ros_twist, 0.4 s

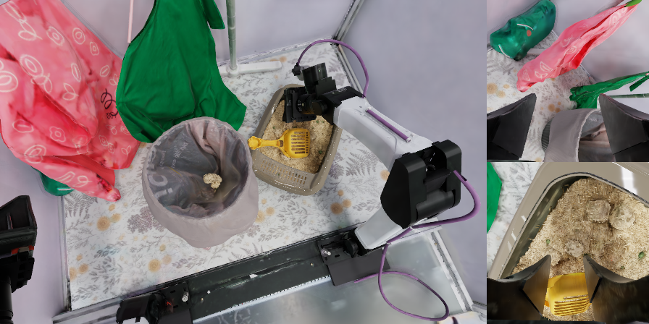R 441 -251 82, 51 12 -85, -6 -98 -18, 45. L 241 334 415, 89 35 -30, 46 -65 61, 87. Camera 144 -1 767, 26 -7 -96, -27 -96 0

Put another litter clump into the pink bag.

right_twist: {linear: {x: -0.012, y: -0.003, z: -0.062}, angular: {x: 0.00, y: 0.01, z: 0.00}}
right_gripper: {position: 0.045}
left_twist: {linear: {x: 0.000, y: 0.000, z: 0.000}, angular: {x: 0.00, y: 0.00, z: 0.00}}
left_gripper: {position: 0.087}
